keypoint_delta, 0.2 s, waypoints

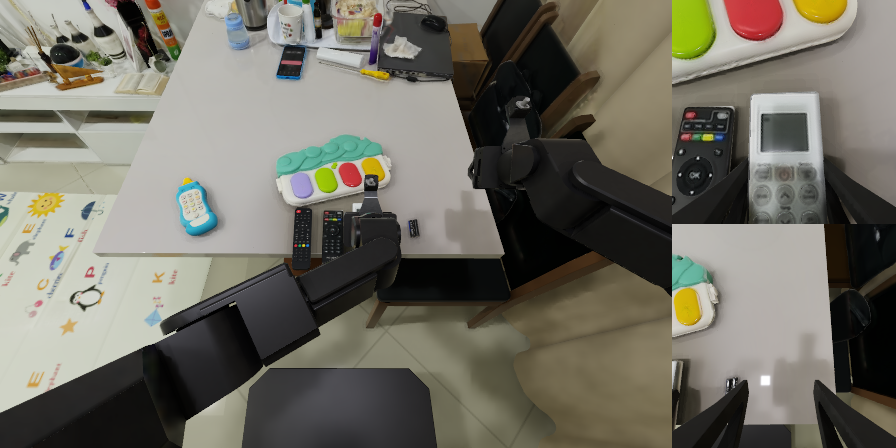R 284 431 363, 0 81 58, 100 0 0, 50. L 72 580 330, 0 82 57, 100 0 0, 52. Base. Camera 611, 1 87 50, 100 -1 0

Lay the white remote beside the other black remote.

R500500500495500500504500500 L499507499458500500541500500 B500500500
